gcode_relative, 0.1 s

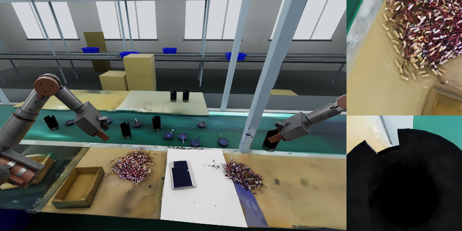R 696 -503 158, 35 43 -83, 78 -63 0, 65. L 669 318 202, 15 -39 -91, -93 -36 0, 72. Base. Camera 146 0 618, 85 0 -52, 0 -100 0

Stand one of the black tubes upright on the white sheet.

T1 G91 G1 X-4.7 Y1.3 Z0.5 A0.0 B0.0 C0.0 S64.2
